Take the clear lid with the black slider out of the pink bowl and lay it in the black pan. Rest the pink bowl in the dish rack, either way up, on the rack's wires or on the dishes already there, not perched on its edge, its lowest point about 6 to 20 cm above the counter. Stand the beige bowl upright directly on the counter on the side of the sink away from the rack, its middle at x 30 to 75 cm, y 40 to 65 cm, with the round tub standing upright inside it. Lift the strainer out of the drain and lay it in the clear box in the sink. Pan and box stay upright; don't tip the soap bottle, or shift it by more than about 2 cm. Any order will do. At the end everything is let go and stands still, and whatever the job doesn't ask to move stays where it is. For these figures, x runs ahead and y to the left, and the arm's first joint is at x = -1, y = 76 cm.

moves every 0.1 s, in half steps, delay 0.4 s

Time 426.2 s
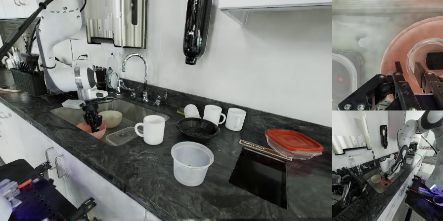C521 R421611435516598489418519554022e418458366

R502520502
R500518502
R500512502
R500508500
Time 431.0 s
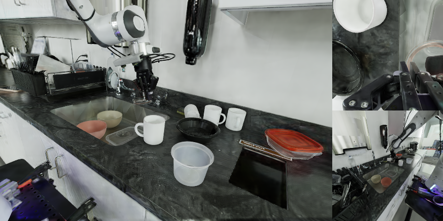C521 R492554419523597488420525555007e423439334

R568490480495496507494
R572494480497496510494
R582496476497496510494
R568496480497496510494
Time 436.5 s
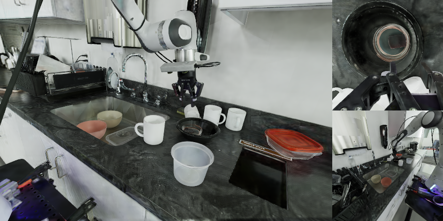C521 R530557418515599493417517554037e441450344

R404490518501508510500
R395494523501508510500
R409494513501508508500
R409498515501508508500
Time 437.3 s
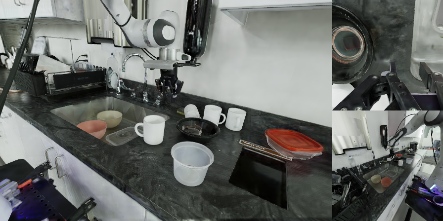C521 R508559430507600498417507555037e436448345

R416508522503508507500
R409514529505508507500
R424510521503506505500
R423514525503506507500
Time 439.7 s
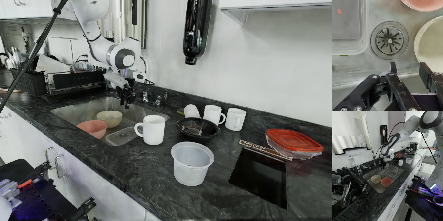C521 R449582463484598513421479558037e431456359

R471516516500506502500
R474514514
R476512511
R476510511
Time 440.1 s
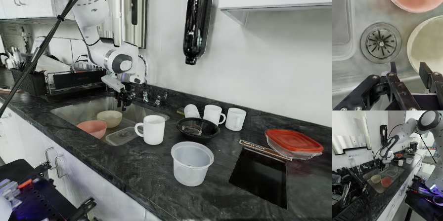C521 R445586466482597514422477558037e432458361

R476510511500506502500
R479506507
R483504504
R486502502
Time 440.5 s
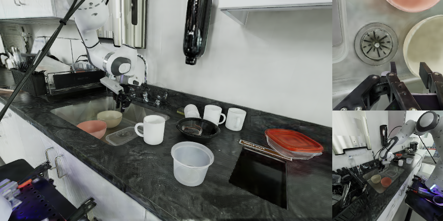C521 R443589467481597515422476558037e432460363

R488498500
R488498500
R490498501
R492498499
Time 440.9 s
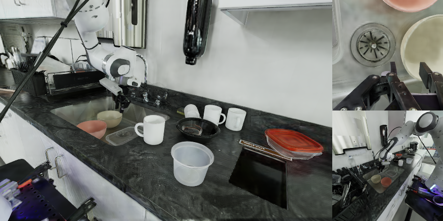C521 R442590468481597515423475559037e432461364

hold
R503498496
R505498497
R505498497
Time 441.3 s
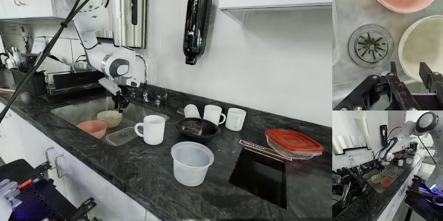C521 R440590469481597515424475560037e431461364

R503496496
R500496498
R500496498
R498496498
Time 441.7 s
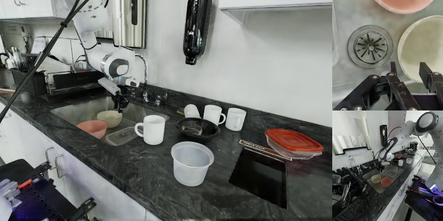C521 R440590469481597515424476560037e431461364

R500496498
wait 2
R499500496
R499502496
R499502496
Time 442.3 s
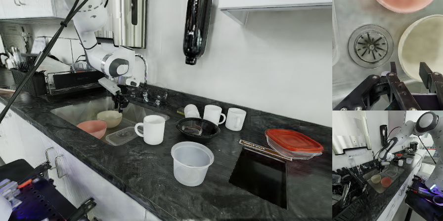C521 R441590469481597515424476560037e431461364

R499502496
R499502496
R499502496
R499500496
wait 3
R495528503
R493552505
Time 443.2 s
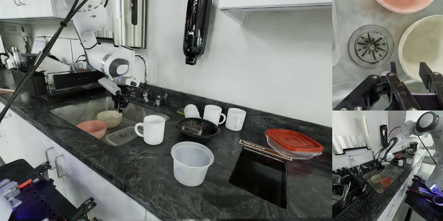C521 R440590468481597515424476560037e431461365

R491570509
R494564515
R495564521
R498556526
R500550528
R502546531
R502542531
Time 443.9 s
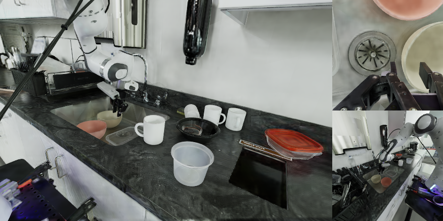C521 R438597466480597513424477561037e431463367

R502538531
R502536531
R504536529
R504536529
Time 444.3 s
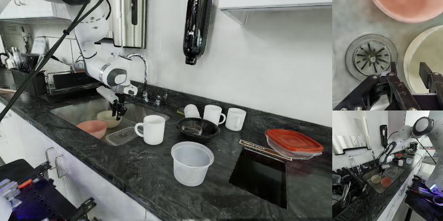C521 R437602467480597513424477561037e431466369

R504532527
R504526527
R506520525
R506516525
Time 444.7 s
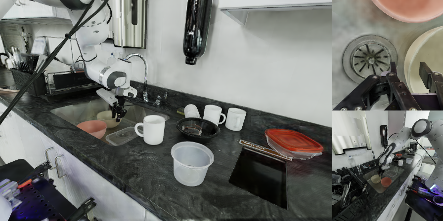C521 R437605468480597513424477561037e432468370

R507516523
R507516523
R505516519
R504512513
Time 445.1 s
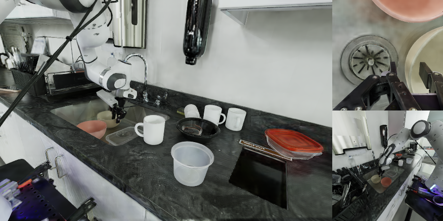C521 R437606468480597513424476561037e432470371

R503508509
R502502502
hold
R500496498
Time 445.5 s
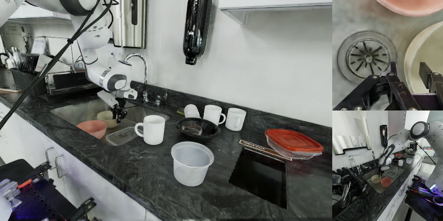C521 R437608470481597515424476561037e432471372

R501496496
R501496496
R501496496
R501496496
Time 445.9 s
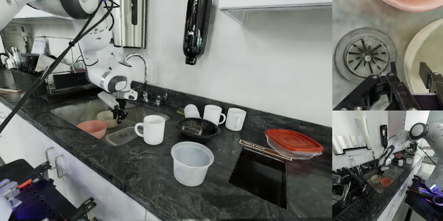C521 R437609471481597515424476560037e432472373

R501496496
R501496496
R501496496
R501496496
R501496496
R499496496
R499496496
R499498496
R499500494
R499500494
R499500494
hold
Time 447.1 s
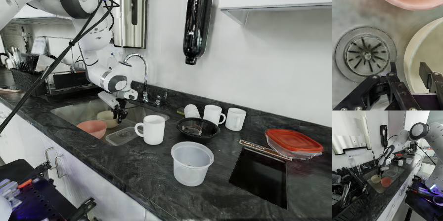C521 R438608472481597515424476560037e432472373

hold
R500500500500500500464
R500500500500500500464
R500500500500500500466
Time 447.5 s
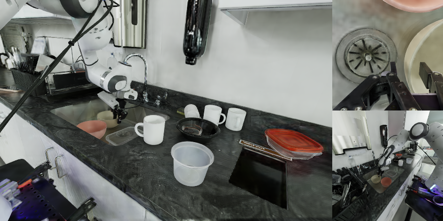C521 R437608471481597515424476560037e432472373

R500500500500500500475
R500500500500500500484
R500500502500500500493
hold
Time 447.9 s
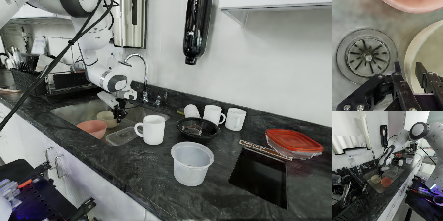C521 R437608471481597515424476560017e432472373

hold
R500466500
R500434500
R507396477
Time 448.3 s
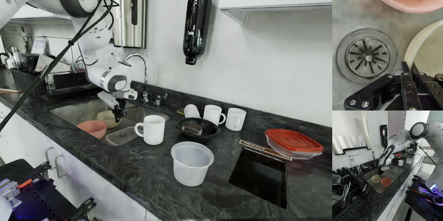C521 R437608471481597515424476560004e432471372

R513368451498504502497
R523360416498508502497
R526362393497510504497
R525374376497510504497
R524384368499508504497
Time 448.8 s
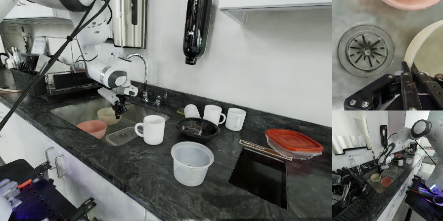C521 R439598470482597516423476559004e431465368

R526392364499506504497
R527396362501506504497
R525410376501506504497
R520422392502506502497
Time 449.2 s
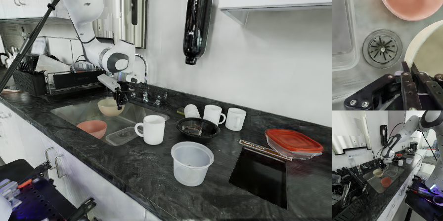C521 R446580456483597515426477564004e428451354

R518432406
R510450433
R511454437503502505497
R516454436503504505497
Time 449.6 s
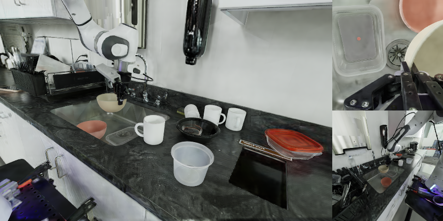C521 R452567438483597515428478566004e422441338

R522450431503504505497
R520456444
R521454442506502503497
R521454440506502503497
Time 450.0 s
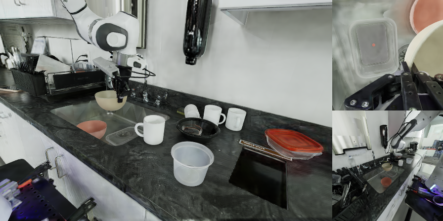C521 R455561427484598515430478568004e416436328

R524452431506504503497
R520458446
R521458442506504503497
R523460441
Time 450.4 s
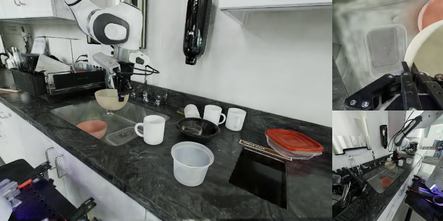C521 R460556416484598515431478569004e412434321

R528458431
R524464445504502501497
R527464441
R530466438502502500497
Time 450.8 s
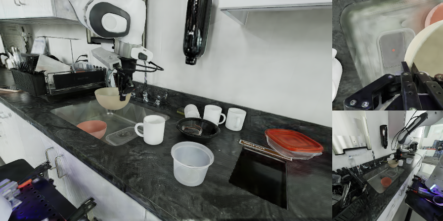C521 R464552406484597515432478570004e407433314

R537466427
R533470440502502500497
R535472439
R538474435502502498497
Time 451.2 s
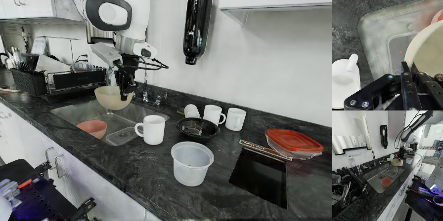C521 R468548396483597517434476571004e404433308

R543474426
R535478441
R537480439502502498497
R540484435
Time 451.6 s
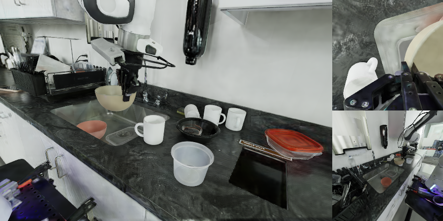C521 R473546386483597517436476573004e400433304

R547486426
R539488439502500498497
R542492437502502498497
R544498436
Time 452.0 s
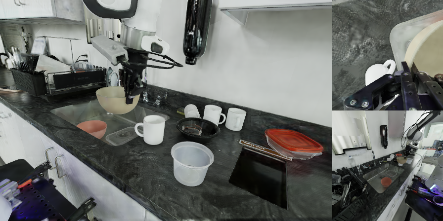C521 R478544375484597518437476574004e398434301

R549502426500502498497
R543502442
R545512444
R547522442500502500497
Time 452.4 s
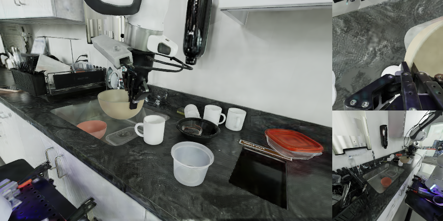C521 R483545365484597518438476575004e397434299

R556532436
R552530449
R555544456498502498497
R556558462
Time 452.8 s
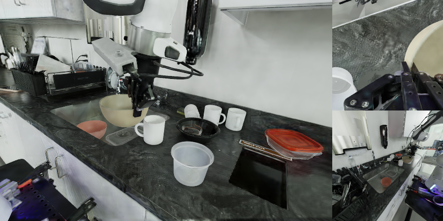C521 R488547355484597519439475576004e398434299

R558570462499502496497
R553562468
R545562480
R537554493
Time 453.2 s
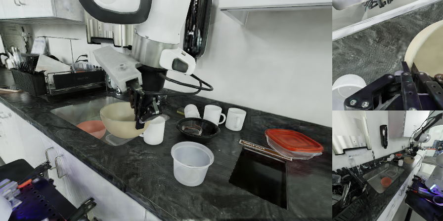C521 R491552346483597519441474577004e402434300

R534550501
R530544504503502494497
R529538506503502494497
R529530506503502494497
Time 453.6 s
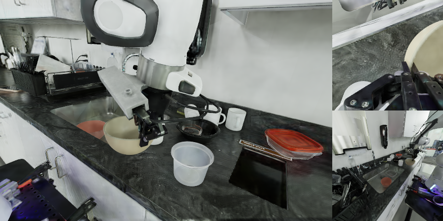C521 R495562341483597518441475577004e409433303

R529526506
R529522508
R527522508
R527522508
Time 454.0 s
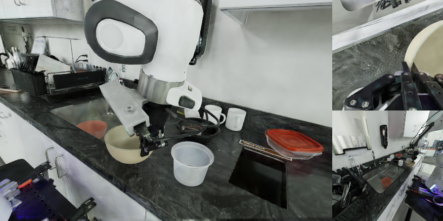C521 R495568341483597518442476577004e413433306

R527518510
R527512510
R527508510
R527504512
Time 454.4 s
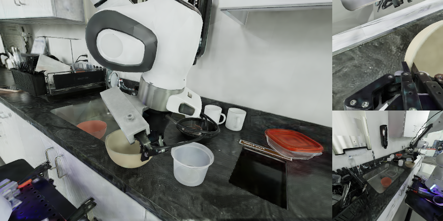C521 R495570340483597518442476577004e415433307

R527502512
R523502509
R517502507
R514502504
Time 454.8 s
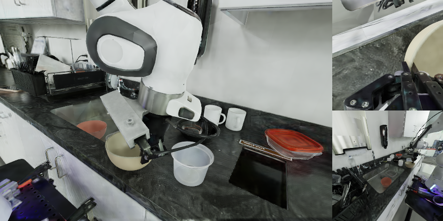C521 R496572340484597518442476577004e417434308

R508500501
hold
hold
hold
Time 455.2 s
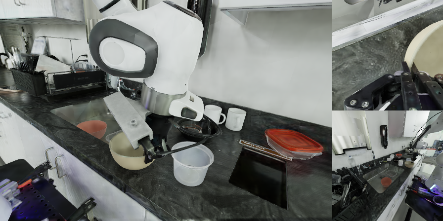C521 R498572342486597519441476577004e418434308

R496498499
R496498499
R496498499
R496500499
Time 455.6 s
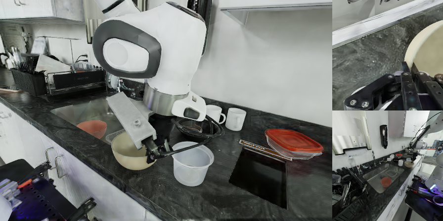C521 R499572342486597519441476577004e419434309

R496498499
R496498499
R496498499
R496500499
R496498499
R496498499
R496500499
R496500499
R496500499
R496498499
R496498499500502502523
R496498499500502502523
R496498499500502500521
R498498500500502500512
R505462493
R512428486
R528392474
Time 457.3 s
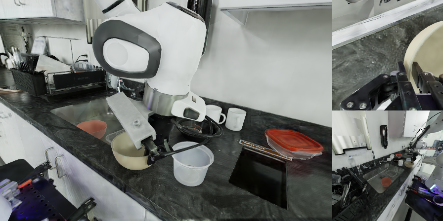C521 R499572342485597519441476577022e418434309

R546368464500502500500
R567368457502502502508
R586376452502504502508
R598410456499502504506
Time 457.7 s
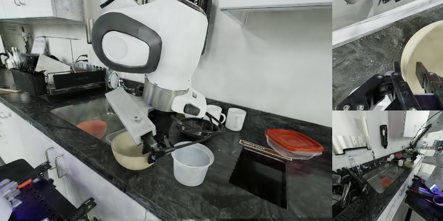C521 R499566341485597520441475577026e415434306

R603440461
R604466467495498505500
R611494474495496505500
R616514479497496508500
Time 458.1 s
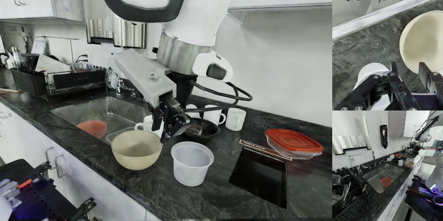C521 R508546336485596525443471577034e411433303

R614526485499496506500
R595528490497496506500
R580538496497496506500
R565542500497496506500
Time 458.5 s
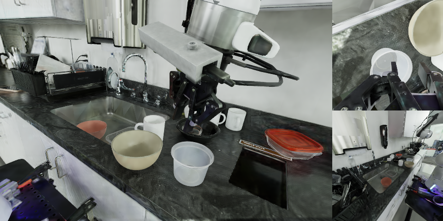C521 R520539332485596525443471577034e418434305

R556542502
R548540501
R542536500
R538532500
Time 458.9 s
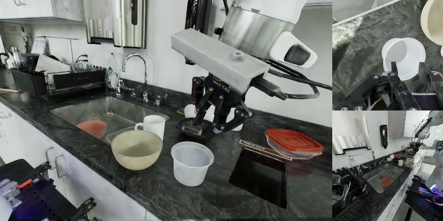C521 R530542331483596524443470577034e428436311

R536530499502498502500
R536528499
R535528499
R532528501
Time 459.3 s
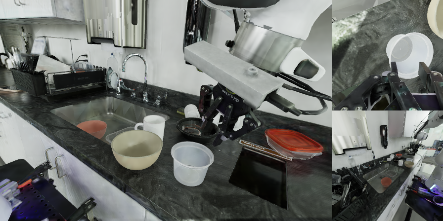C521 R533546331482595524443470577034e434438313

R528524502
R524520502
R522516501
R520516501
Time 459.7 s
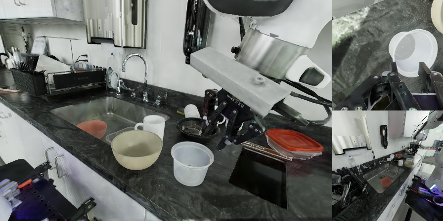C521 R536548331482595525444469577034e437439315

R518514501
R516514500
R510512501
R506506503
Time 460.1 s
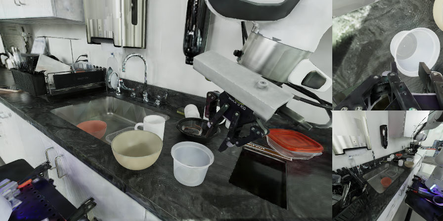C521 R537549331482595525443469577034e438440315

hold
hold
R498496500
R496496499
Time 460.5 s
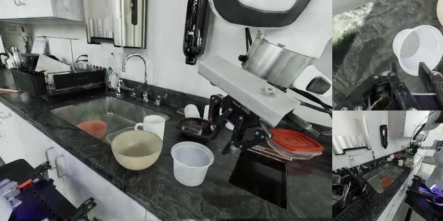C521 R539551331481595524443469576034e441441316

R496498499
R496498499
R496498501
R496498501
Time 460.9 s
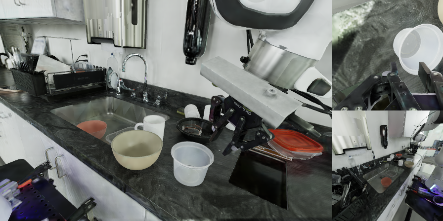C521 R539551331481595524443469576034e441441316

R496498501
R496498501
R496498501
R496498501
R496498499
R496500499
R496500499
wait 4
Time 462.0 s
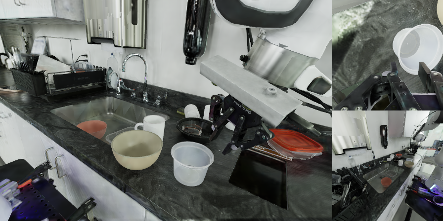C521 R539550331481595525443469576034e441441316

hold
R499530504
R497554508
R499570510
R505562507
R507560507
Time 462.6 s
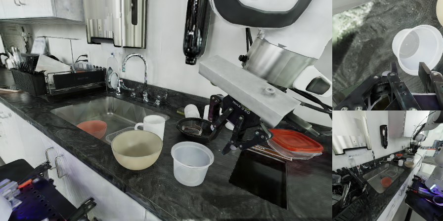C521 R538551331481595525443469576034e441441316

R509552507
R511548508
R511544508
R511540506
